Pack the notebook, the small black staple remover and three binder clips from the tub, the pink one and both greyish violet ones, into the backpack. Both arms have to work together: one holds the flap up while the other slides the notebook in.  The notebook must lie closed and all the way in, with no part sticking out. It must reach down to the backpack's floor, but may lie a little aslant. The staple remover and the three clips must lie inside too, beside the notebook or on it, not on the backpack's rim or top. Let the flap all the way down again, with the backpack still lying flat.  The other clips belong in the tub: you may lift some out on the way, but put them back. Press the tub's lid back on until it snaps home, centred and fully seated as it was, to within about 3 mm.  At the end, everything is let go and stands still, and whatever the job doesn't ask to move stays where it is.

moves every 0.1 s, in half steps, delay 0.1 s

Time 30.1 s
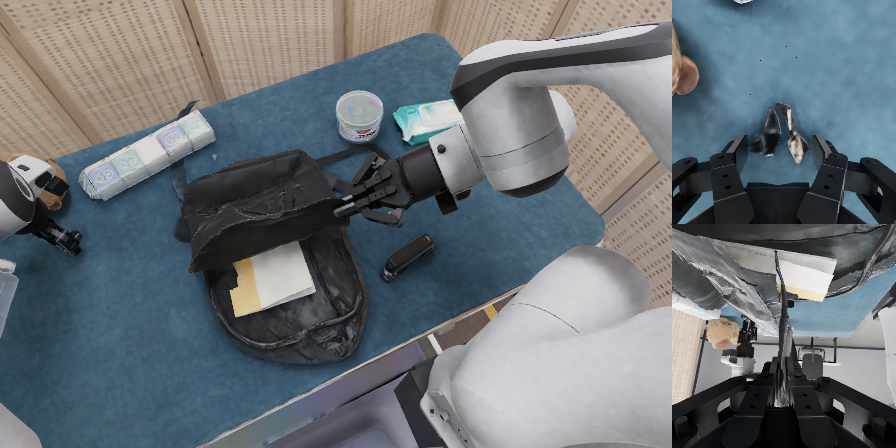C562 R502647336411542483522507403005e588541264 L361699348500600499590500456047e414557281

L500502500500500500460
L500502500500500500460
L500502500500500500460
L500502500500500500460
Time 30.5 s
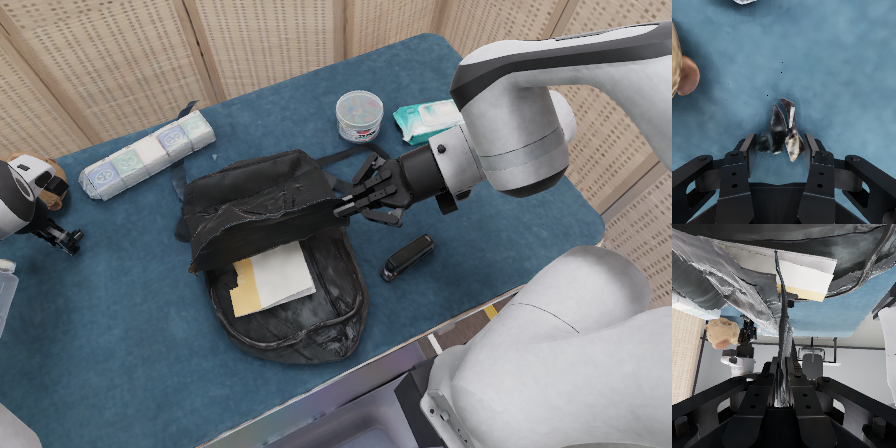C562 R502647336411542483522507403005e588541264 L361699348500600500590500456040e414556280

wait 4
L511462501502502495490
L522422501503506488490
L527400499502508486490
L524412496501506489490
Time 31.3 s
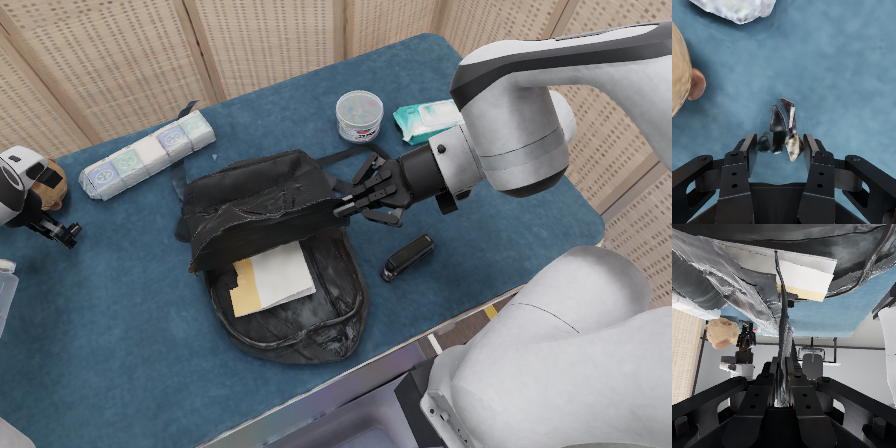C562 R502647336411542483522507403005e588541264 L364686348506600501588495453040e416553276

L516454499501504494490
L513472500502504495490
L505482498
L502490496
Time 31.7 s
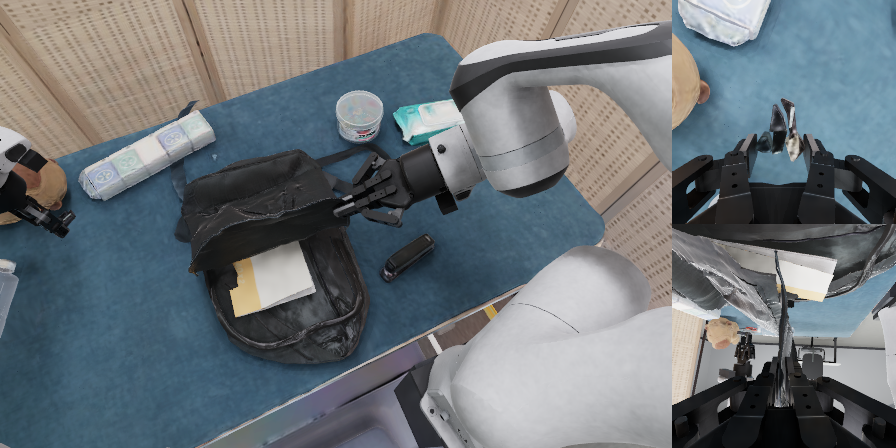C562 R502647336411542483522507403005e588541264 L366680348510600502587492451040e418548271

L503496499
L503498499
hold
hold
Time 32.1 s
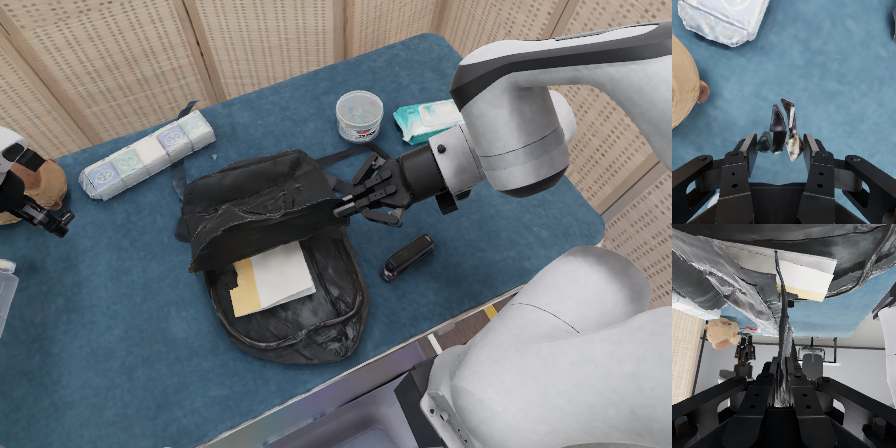C562 R502647336411542483522507403005e588541264 L366679348510599502587492451040e418548270

hold
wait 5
L542494460501504492490
L584490422501510483490
L608484398505512478490
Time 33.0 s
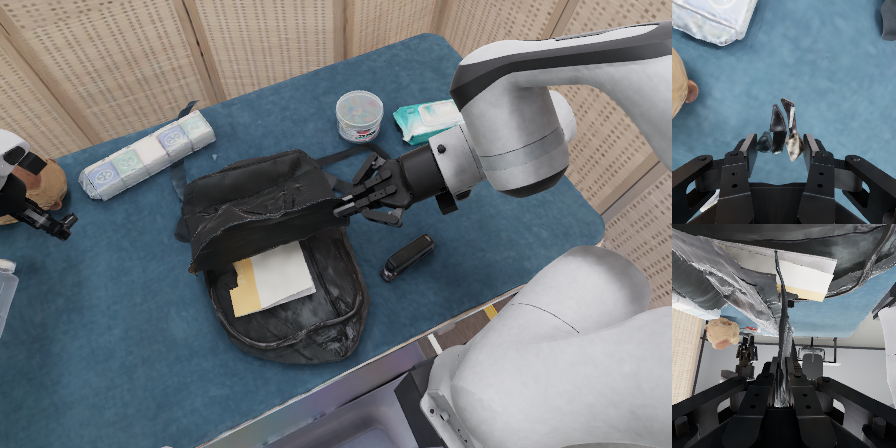C562 R502647336411542483522507403005e588541264 L375679340516599501584487448040e420545265

L600484405506512481490
L598490411505510480490
L601490410503510479490
L598486411505510480490
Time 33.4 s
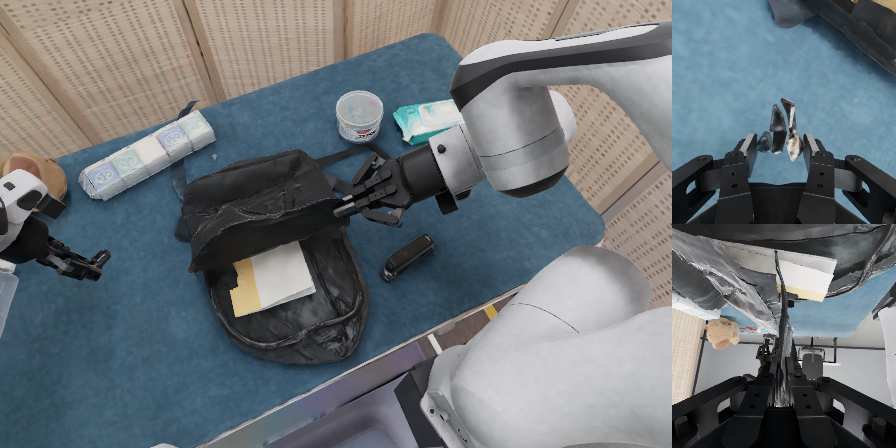C562 R502647336411542483522507403005e588541264 L396676321530595502577477440040e429537248

L599486409506512481490
L606488417507512479490
L612490423505512478490
L619494446516520479490
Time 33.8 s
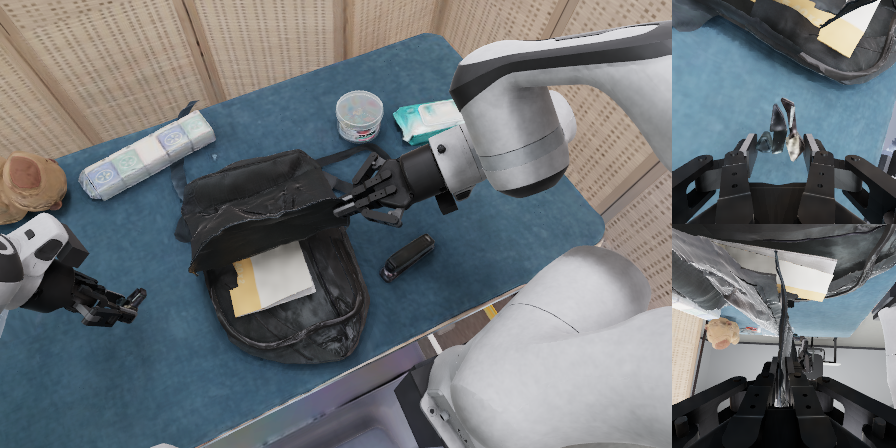C562 R502647336411542483522507403005e588541264 L418674302544590501567468433040e438534232

L624498464526528481490
L632504485535530481490
L632508499537532482490
L631512511536530483490
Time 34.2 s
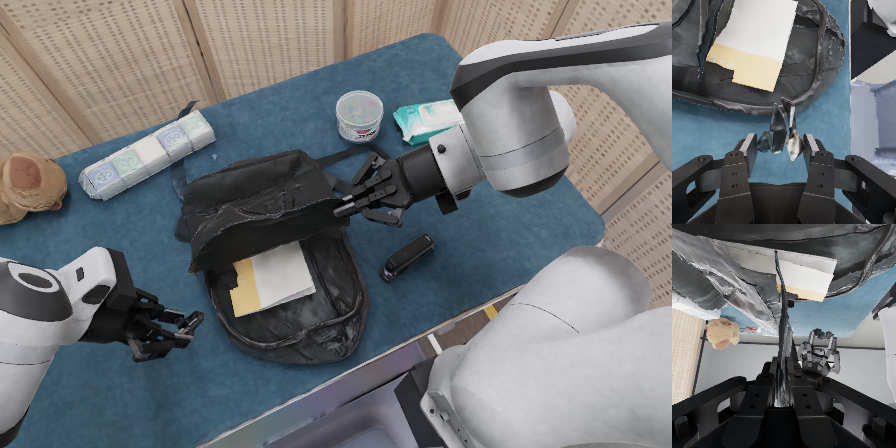C562 R502647336411542483522507403005e588541264 L444674297558581508544478413040e444535222

L627516512533528486490
L615522517527520493490
L606526518521512497490
L588532520517506501490
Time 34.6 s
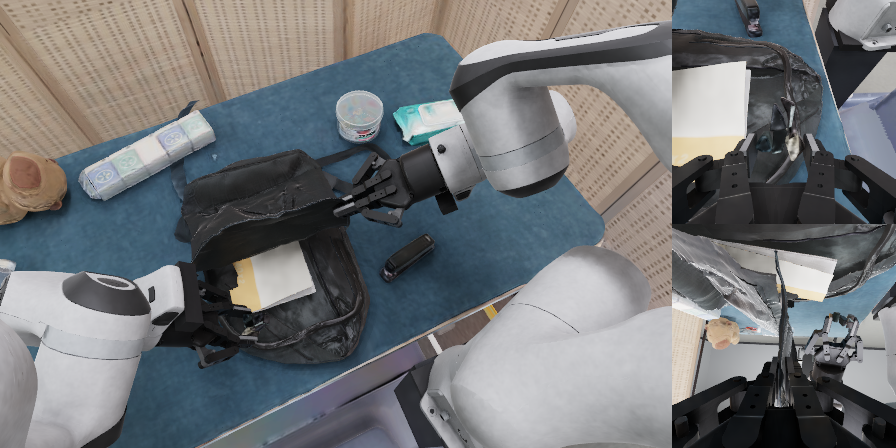C562 R502647336411542483522507403005e588541264 L466677299565575512528492404040e447535227

L581540519515504500490
L548546524509494500490
L524546529503484499490
L500528538502480501490
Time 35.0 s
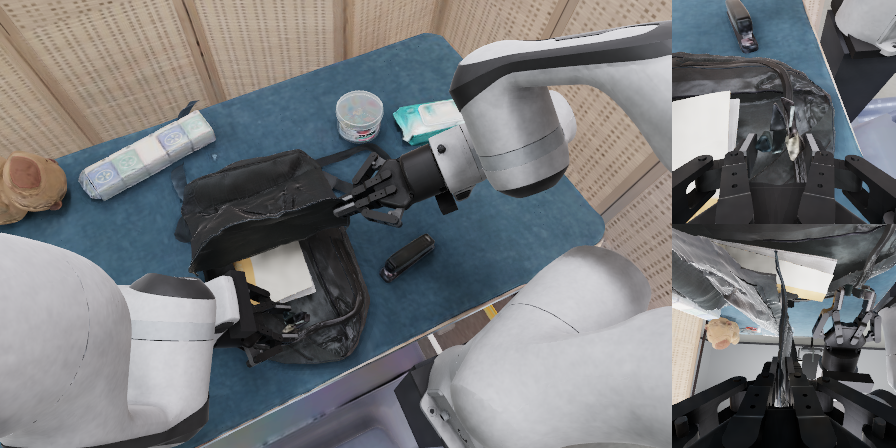C562 R502647336411542483522507403005e588541264 L479686303564574520530499405040e447535241

L500514544502478501490
L498510543500478500490
L501512540500478500490
L507518538500482500490
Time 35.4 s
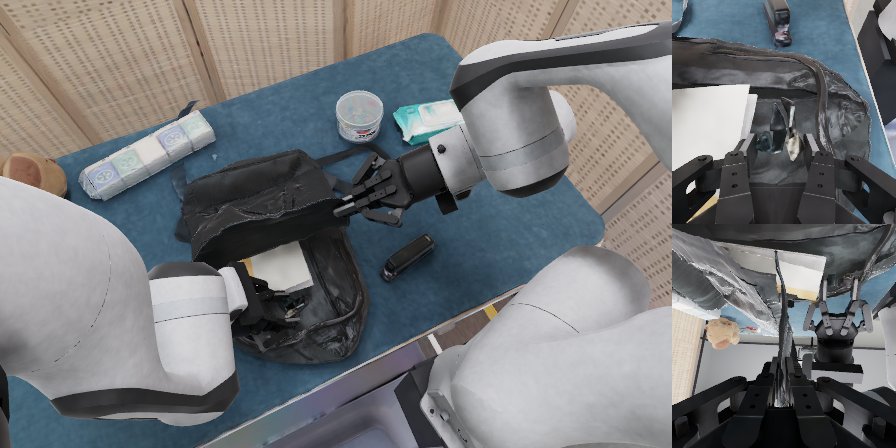C562 R502647336411542483522507403005e588541264 L479689311560574529545499411040e446537251

L511516538502486501490
L516518533500488500490
L513518534500486500490
L507514523499492502490
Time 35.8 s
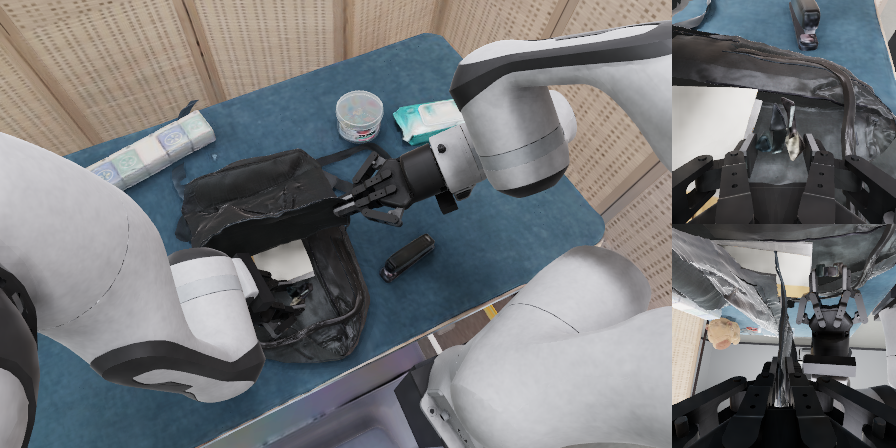C562 R502647337411542484521507403005e588541264 L481691317557574535553499415040e445539258

R499500493 L502510514
R497500492 L498506510500498500540
R497500492 L498506510500498500540
R497498492 L498506510500498500540
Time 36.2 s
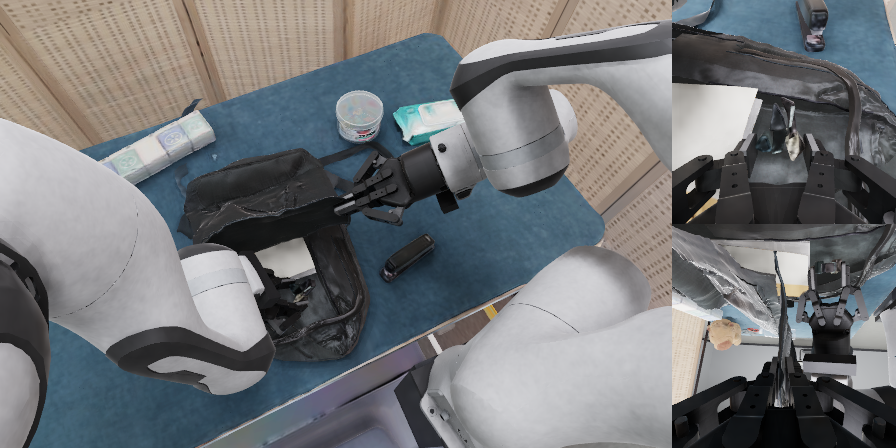C562 R502648337411543483522507403005e588541264 L482692318557574536553500415047e445539260

R498498495 L496504509500498500537
L498502505500498500528
L503502499500500500520
L503500499500500500511
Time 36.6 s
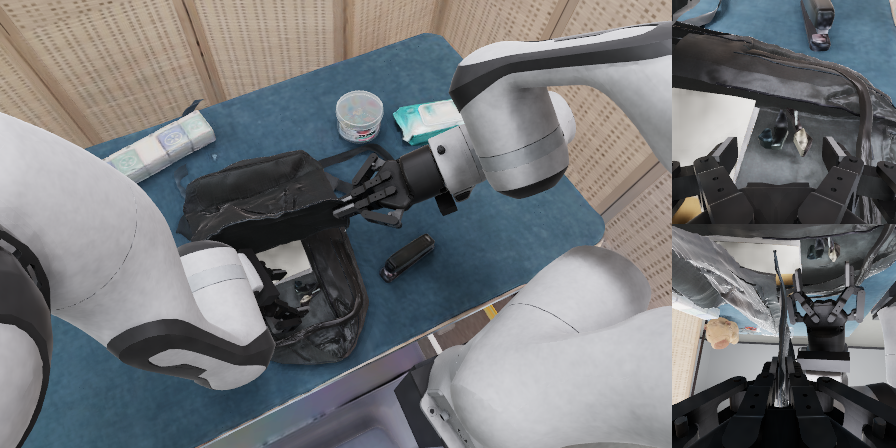C562 R501647336411542482522506403005e588541264 L481693319556574536554500416082e445540261

hold
hold
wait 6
L489484486
L480470471
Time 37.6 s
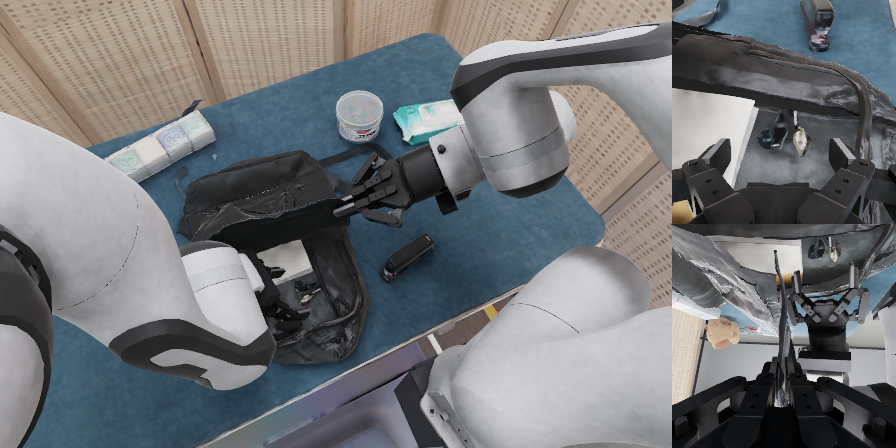C562 R502647336411542483522507403005e588541264 L481692318556574536555500416085e445539257

L467456456498508499500
L465454451497516497500
L449454444494530493487
L435454435494542493487
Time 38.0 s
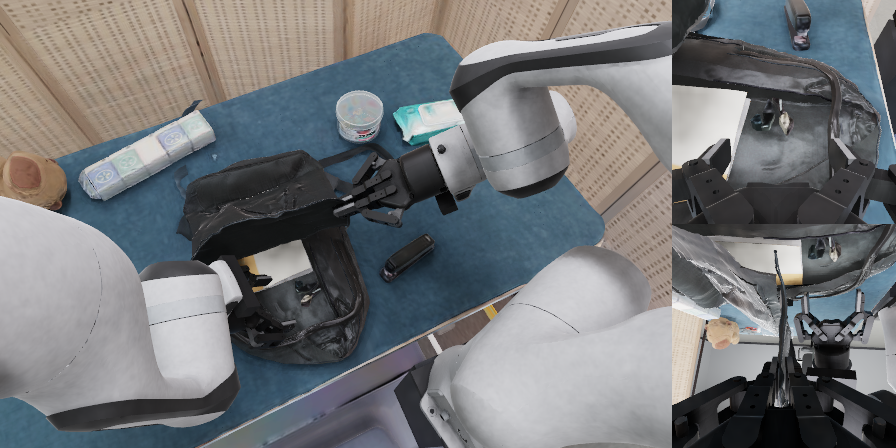C562 R502647336411542483522507403005e588541264 L474683309560574529545499411081e446535241

L422452440487526481483
L416450453479504473492
L414452463476490465485
L418456473476482465493
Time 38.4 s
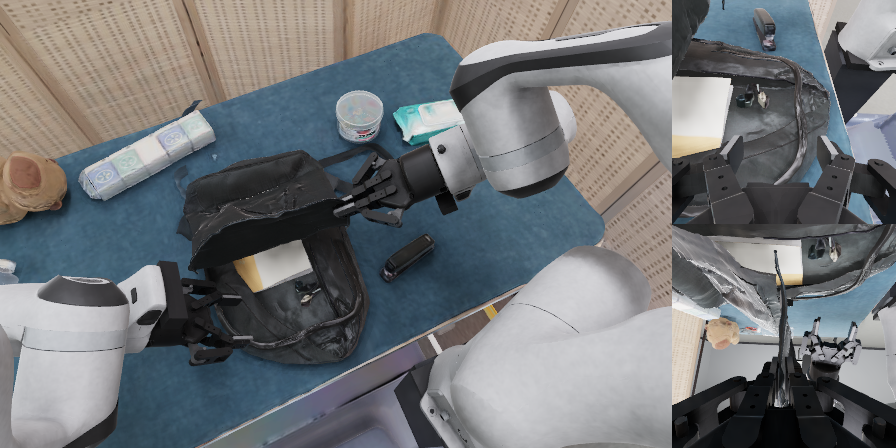C562 R502647336411542483522507403005e588541264 L458673299574565517537481409062e443534230

L425462481479484469487
L434468481481486474493
L459478488485492480495
L471484491491494487500
